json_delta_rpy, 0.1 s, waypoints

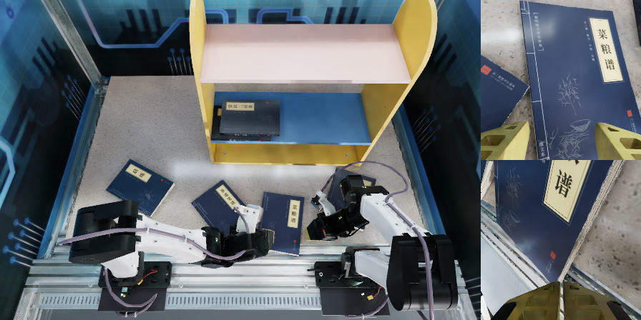R 98 -193 43, -15 65 -75, 15 -73 -66, 0. L 112 -51 49, 53 -50 -69, -34 -87 36, 47. Camera -167 -3 945, 50 1 -86, 0 -100 -1

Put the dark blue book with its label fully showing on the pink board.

{"right": {"position": {"x": 6.0, "y": -0.2, "z": -15.0}, "rotation": {"roll": 0.1, "pitch": -0.2, "yaw": 0.4}}, "left": {"position": {"x": -1.5, "y": 0.7, "z": -15.5}, "rotation": {"roll": 0.2, "pitch": 0.3, "yaw": -0.1}}}
